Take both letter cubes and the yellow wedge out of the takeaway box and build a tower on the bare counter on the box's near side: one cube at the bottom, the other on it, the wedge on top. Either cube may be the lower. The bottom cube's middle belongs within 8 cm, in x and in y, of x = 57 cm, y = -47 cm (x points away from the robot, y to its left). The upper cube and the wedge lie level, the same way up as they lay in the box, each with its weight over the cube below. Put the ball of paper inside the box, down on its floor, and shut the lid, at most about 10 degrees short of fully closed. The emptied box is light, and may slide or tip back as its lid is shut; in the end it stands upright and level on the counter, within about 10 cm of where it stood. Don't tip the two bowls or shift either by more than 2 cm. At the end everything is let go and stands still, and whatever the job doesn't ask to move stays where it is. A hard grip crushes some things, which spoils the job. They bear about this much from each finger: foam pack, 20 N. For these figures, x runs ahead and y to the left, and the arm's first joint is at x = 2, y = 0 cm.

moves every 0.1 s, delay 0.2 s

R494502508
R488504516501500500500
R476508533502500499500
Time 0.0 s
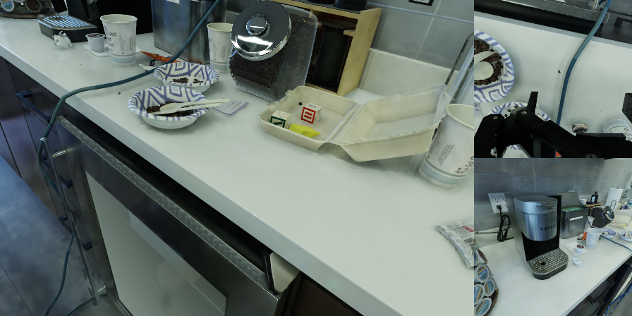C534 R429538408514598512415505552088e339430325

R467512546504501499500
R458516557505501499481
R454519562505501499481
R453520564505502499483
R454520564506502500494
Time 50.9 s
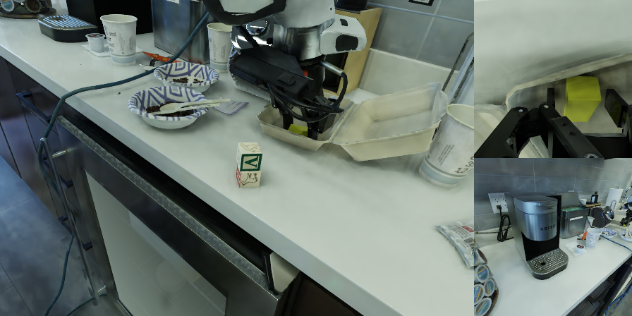C534 R536575382521596517437500577057e408481356

hold
R500500499500500500460
R500500499500500500460
R500500499500500500460
R500501499500500500460
R500502499500500500466
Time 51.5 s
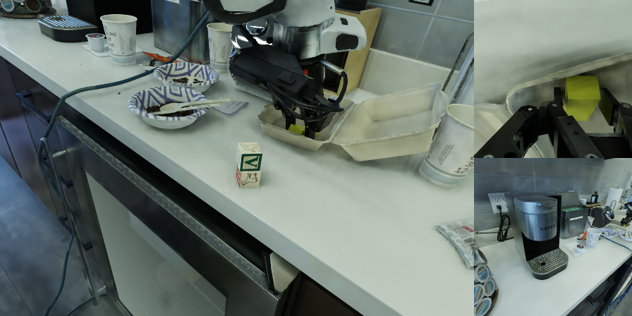C534 R536575382521596517437500577044e408481356

R500502499500500500470
R500502499500500500470
R500502499500500500470
R500502499
R500502499
R500502499
R500502499
R499489499
R498477498
R496456498
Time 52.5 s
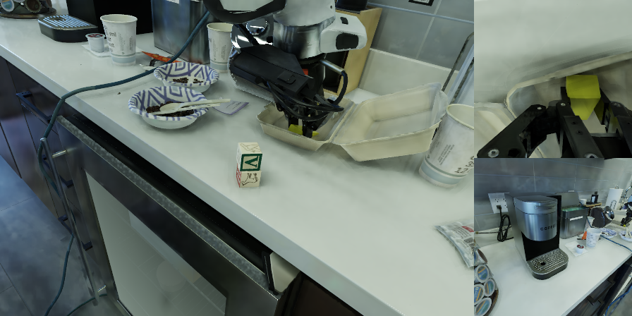C534 R536575382522596517437500577030e407480355

R493436499
R483428489500504502490
R472427479499508503490
R460447461499516503490
R450467449499522504490
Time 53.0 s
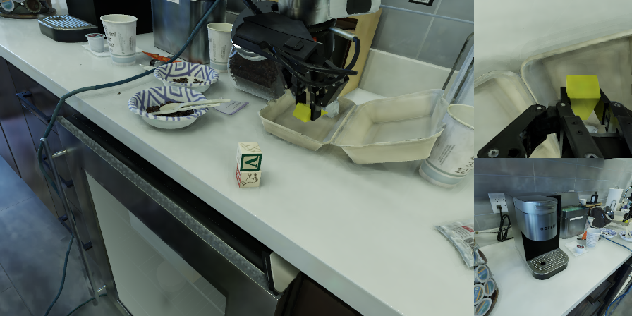C534 R537560380524595518438501578030e404473354

R444485442499526503490
R443494439499528502490
R445497444499527501490
R448496448500526501490
R458500462500521500490
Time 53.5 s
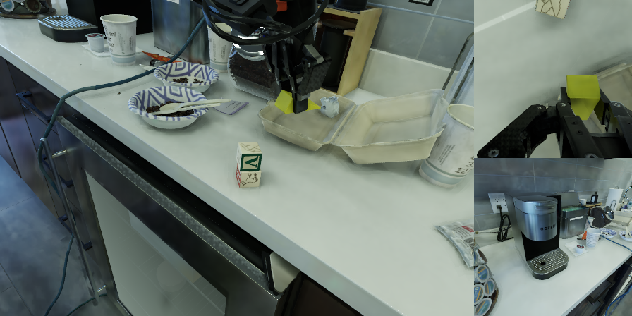C534 R524551359526596511461500592030e392456351

R468506473500516500490
R481509488500510499490
R492510497499506499490
R500508502499504499490
R505505505499503498490
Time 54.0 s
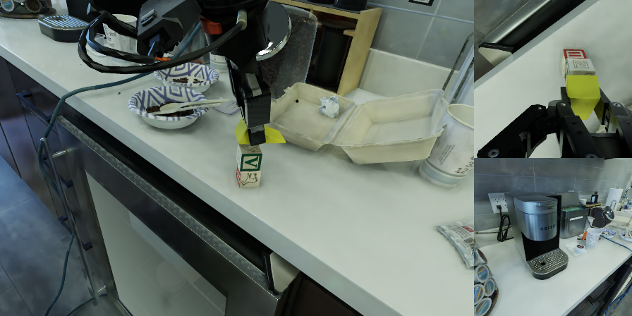C534 R509556344526597506481499598030e384447347

R509500506500502498490
R511497507
R512494507
R513493507500502498490
R513493506500502498490
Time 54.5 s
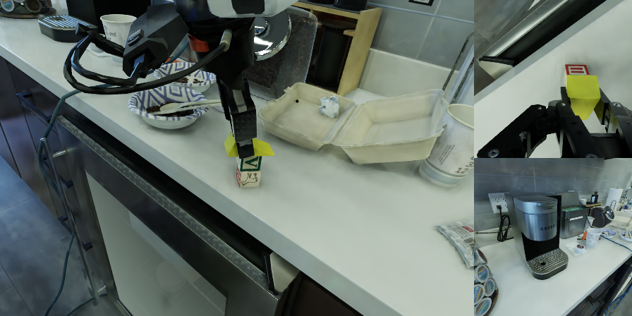C534 R507560344525597505482500598030e384447348

R512493506
R511495504
R508497501
R505500499
R502502498
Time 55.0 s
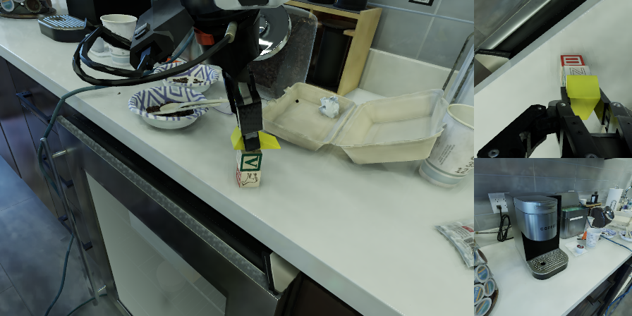C534 R509558346527596505484500599030e384448348

R500502497
R499501498
R498499499
R498499500
R497499501
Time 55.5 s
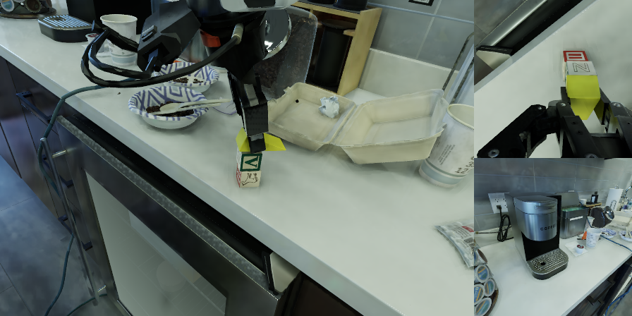C534 R511559345528596504484501599030e385449348

R497499501
R497499501
R498498501
R498498500
R499498500
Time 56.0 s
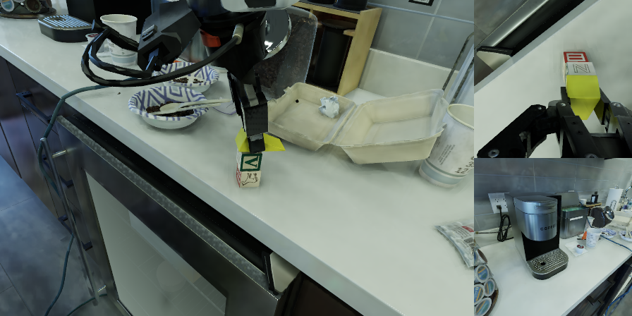C534 R511559345527596504484501599030e385449348

R499498500
R499498500
R498498500
R498499500
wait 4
R497503501
R497504502
R497506502
R498508502
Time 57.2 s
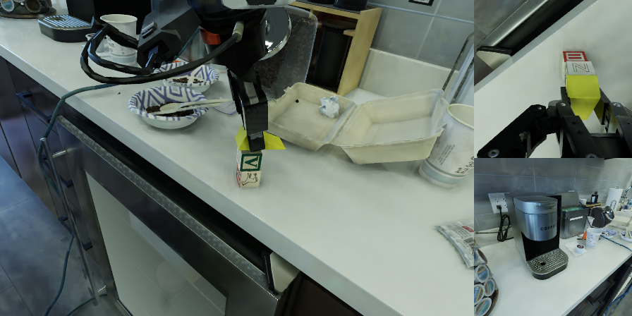C534 R510558345527596504484500599030e385448348

R499507501
R500505500
R501504499500500499527
R502503499500500498527
R502503499500500498527
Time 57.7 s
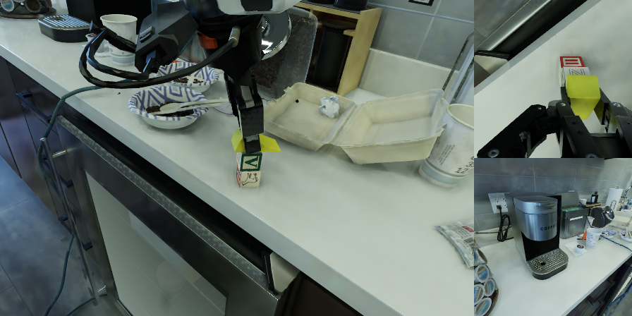C534 R509560346526597504483500599030e385449348

R502503500500500498519
R502502500500500498510
R502502500
R502501500
hold
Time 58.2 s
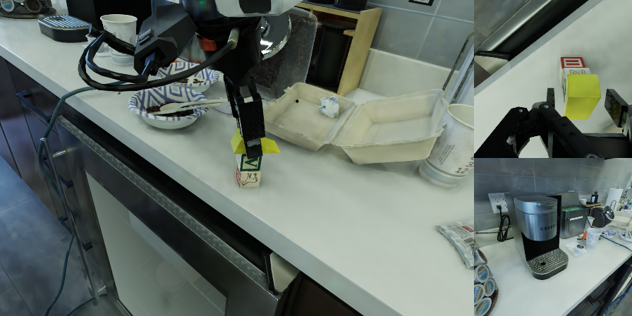C534 R509560346526596504484500599057e385449348

hold
hold
hold
hold
R500489500
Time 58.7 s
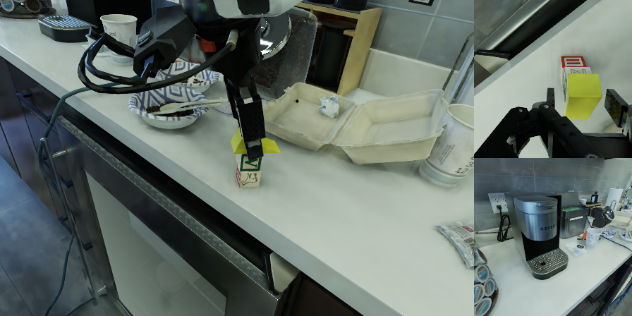C534 R510560346527596504484500599057e385448348

R500478500
R502466501
R502456501500498500500
R511457507500493500500
R519463513500487499500
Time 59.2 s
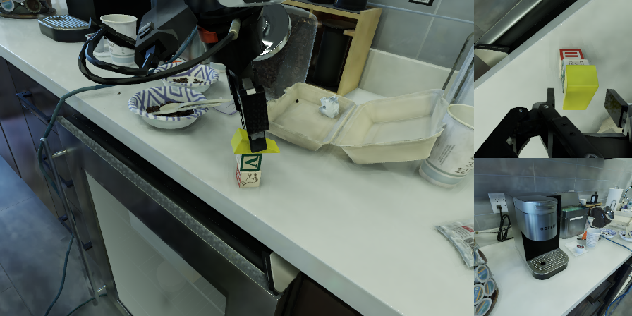C534 R510557346529596505484500599057e384448348

R534478522500479497460
R547492529501472496460
R557506534502471495460
R565516535501472495460
R568526536500478497466
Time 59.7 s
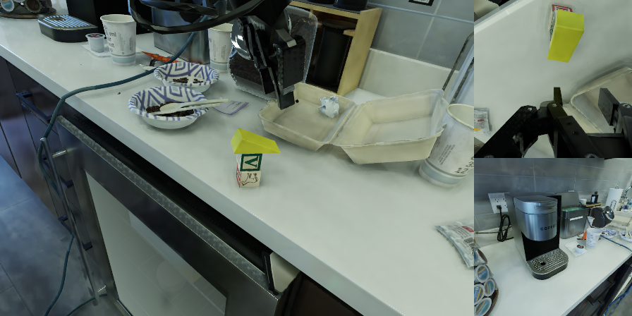C534 R519544354533593515462499593039e385448345

R568532538500483498476
R563535536500489500486
R557535533500493501500
R546529526499496501500
R537523521
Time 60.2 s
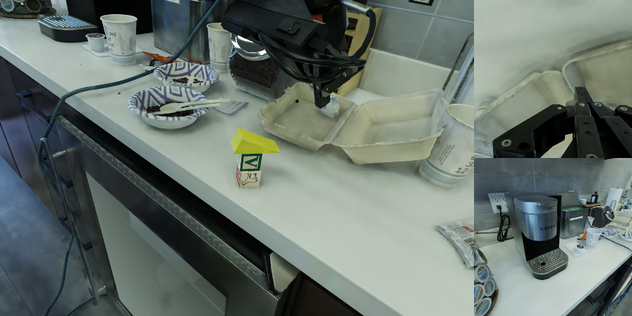C534 R539551366534591524442500582000e401464346

R524514514
R515508510
R508504506
R504503505500501503500
R501503504500501503500
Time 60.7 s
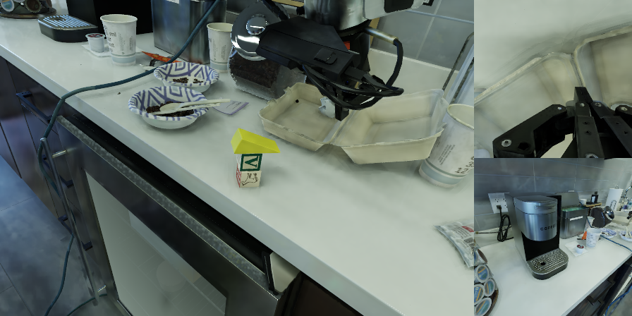C534 R549557371535591524439502580000e409478347

R500504504500501503500
R500504504
R501503502
hold
hold
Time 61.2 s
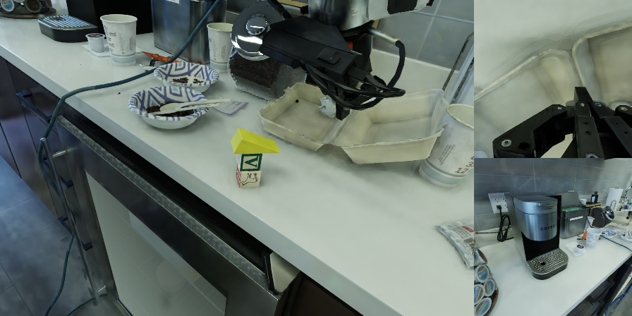C534 R550558372533591525440500580000e410480347

R500499497
R499499497
R499499498
hold
hold
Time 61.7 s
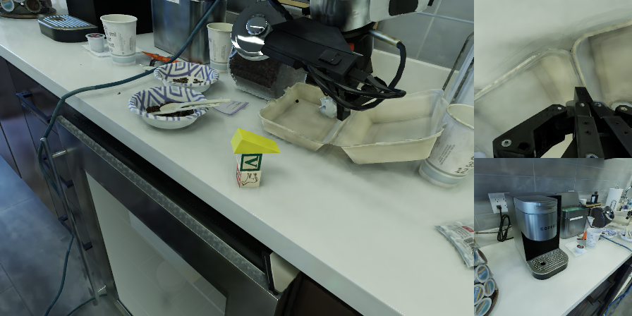C534 R550558372533591525440500580000e411481347

hold
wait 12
R500510501501500500500
R502520502502500499500
R504527503502500498500
R507532504503500497500
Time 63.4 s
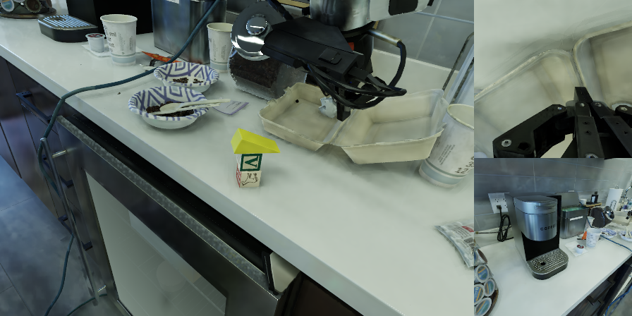C534 R550559372532591524440500580000e411482347

R511531504503500496500
R514529502503500496500
R515526500503499496500
R517524500504499496500
R515526500504499497500
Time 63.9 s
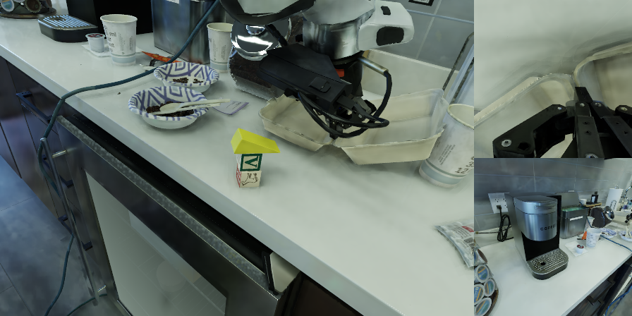C534 R549567372532592523441500581000e412484348

R515529501503498497500
R513525502503498497500
R512519503503498496500
R512513504503498496500
R511509504503498496500
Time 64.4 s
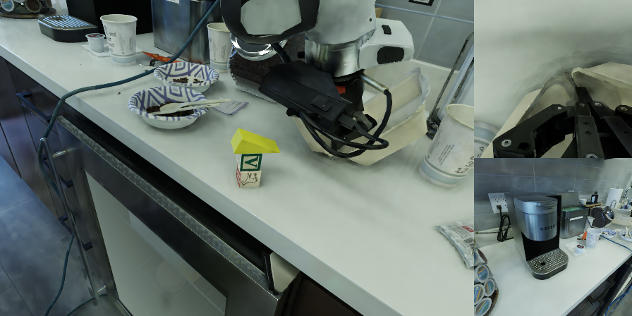C534 R551573370532592523441500581000e413489347

R509495505503499497500
R507482506502499497500
R502464508501500499500
R496447509
R478451518500504502500
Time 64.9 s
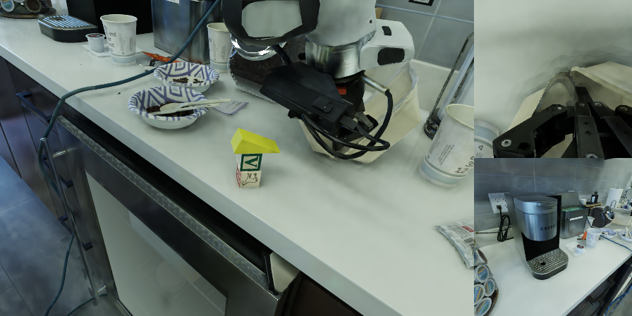C534 R552572371533591524441501581000e413489347

R462462525499507503500
R448485531498507504500
R440504533498507504500
R443519527498505503500
R447528520498504502500
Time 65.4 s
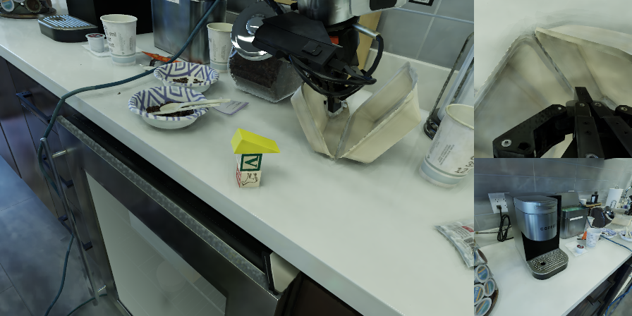C534 R546558381534591524444499583000e408479351

R457532510498503501500
R466534504498503500500
R476530499
R483526499
R489515499
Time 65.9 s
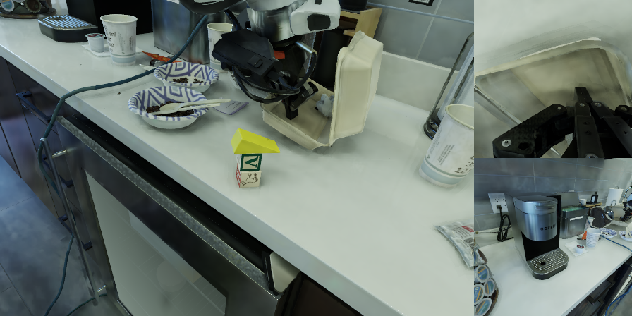C534 R532570390532593520446500584000e401471358

R494505499
R491491501
R486480503
R479459504
R474440505502500499500
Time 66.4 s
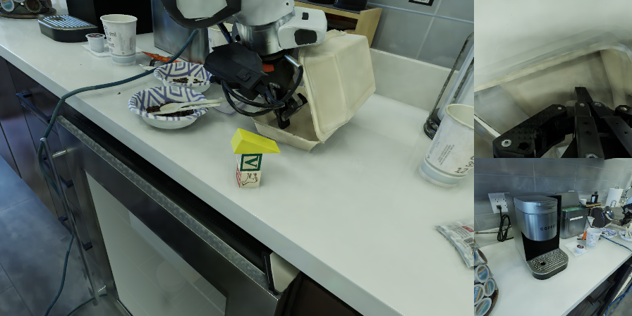C534 R529574390532593519447501585000e400470359

R476424502502500498500
R477417498502500498500
R480416494502499498500
R483419492502499498500
R489423490503499498500
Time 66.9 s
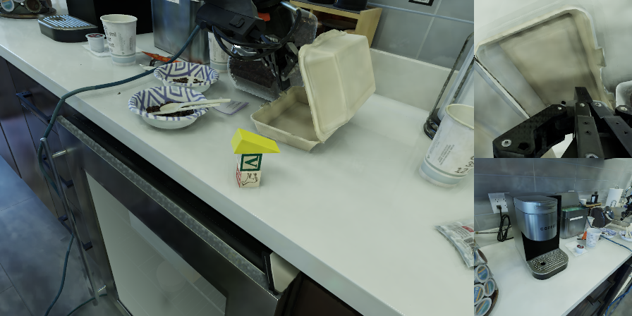C534 R526552393536591522446501584000e393459356

R496426489503498497500
R518447483503498496540
R540467478504496495540
R560488473504495494540
R573502473505494493540
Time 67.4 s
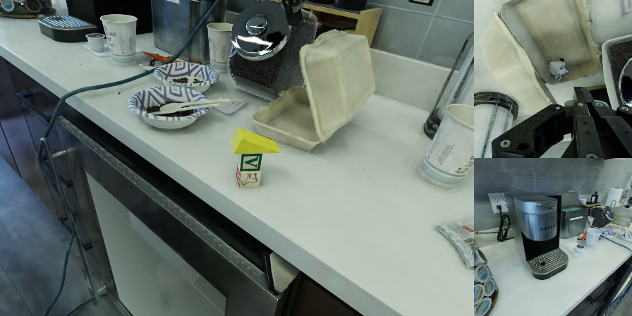C534 R527525390540587527445500583007e386451350

R575509478504495494540
R572510484504495494531
R558507493504495495521
R545503499504495495511
R530499504503496496500
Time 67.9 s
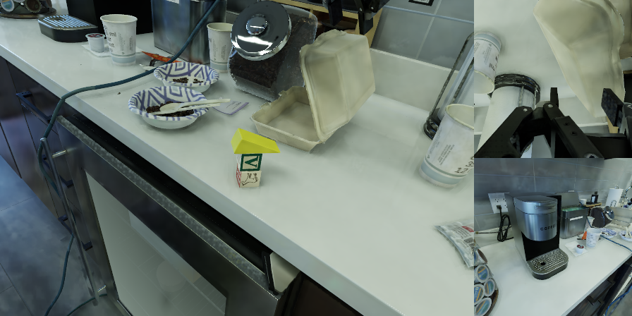C534 R547524378545584531442500581056e399461346

R519496506503497497500
R512495507502497498500
R508495507502497499500
R506496505502498499500
R505498503
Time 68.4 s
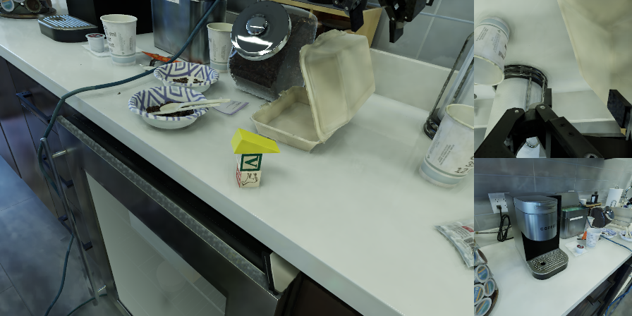C534 R555525377546582533440501580062e405470345

R504499502
R503501501
hold
hold
hold
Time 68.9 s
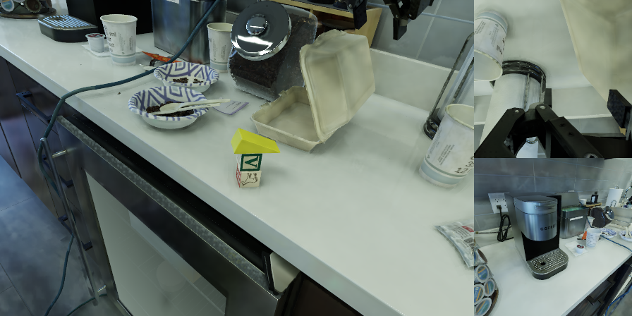C534 R556524378547581535439500580062e407472344

hold
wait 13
R492510498
R486521497
R476527500497503504500
R469528505495507507500
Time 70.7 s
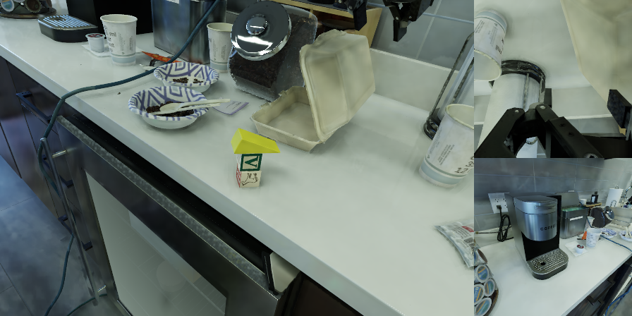C534 R556526378546581536439500579062e407472345

R463523512494508507500
R462518514494509505500
R462518515496507503500
R462520513497506501500
R464525511497505500500
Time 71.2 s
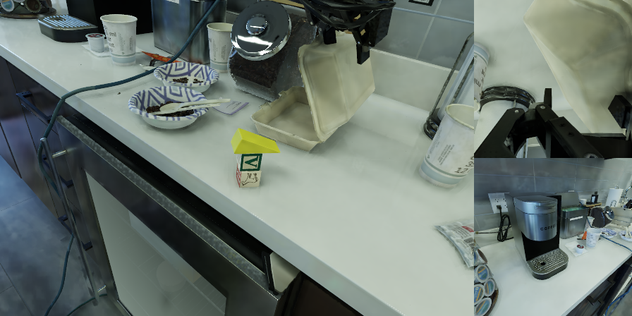C534 R548535382541586532441498581062e403468348

R465528510497504500500
R467528509498503500500
R469526509498503499500
R474523507499503499500
R477520506500503499500
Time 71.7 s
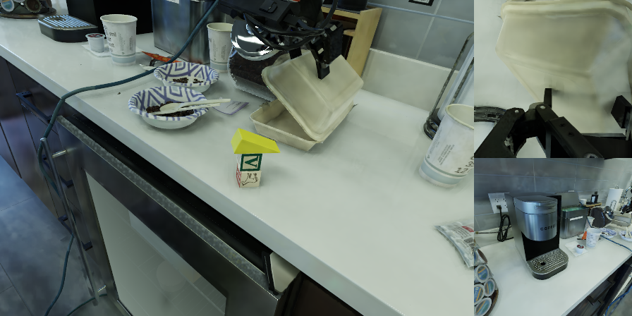C534 R537546390540587529443499582062e397462353

R481517505
R484515505501503498500
R489508503501502498500
R493502501
R494500501
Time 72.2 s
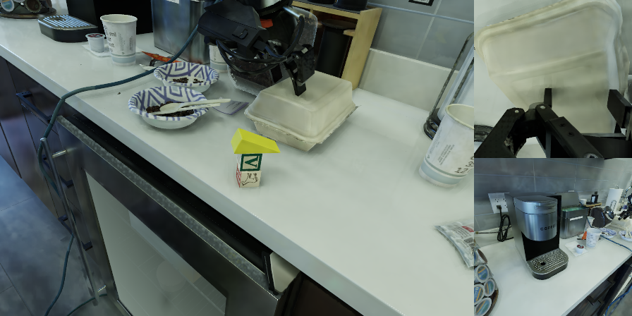C534 R529556393540587527444500583062e394460355

R495501501
R495487500
R495474499
R488455491500501499526
R481441481500501500526
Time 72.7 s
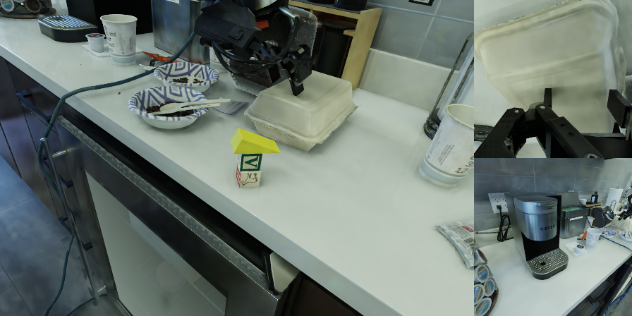C534 R528555393541587527445500583062e393459354

R472439471499501501524
R466443465499501502514
R467457468
R471470475
R479484484
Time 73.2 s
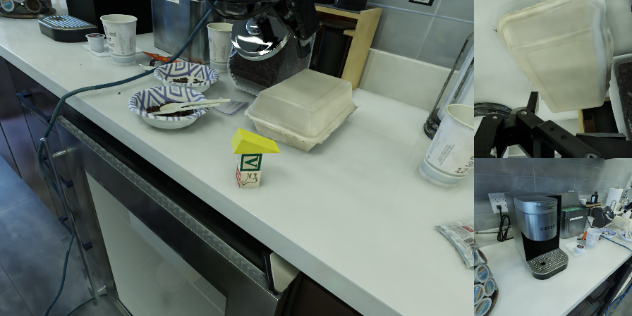C534 R523536387543586529444500583088e385449350

R487493491
R493498495
R497499496
R500498496
R501497495
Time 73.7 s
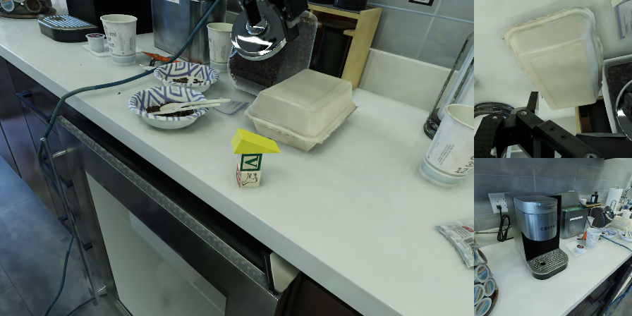C534 R517531383541586529444499583088e379444345

R501496496
R501497498
R500497499
hold
hold
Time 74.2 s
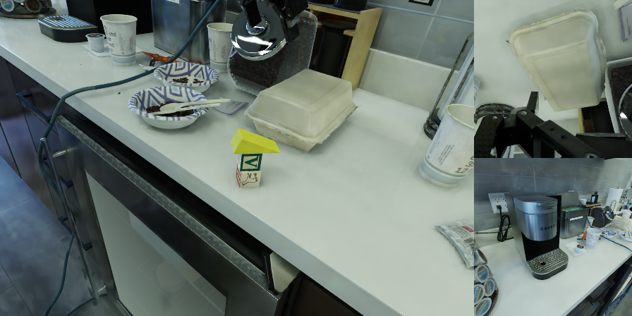C534 R517531382542587527445500583088e379443346

hold
hold
hold
hold
hold
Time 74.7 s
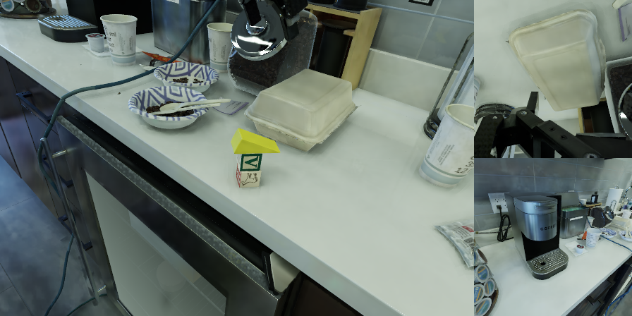C534 R517531382541587527445500584088e378443345

hold
hold
hold
hold
hold
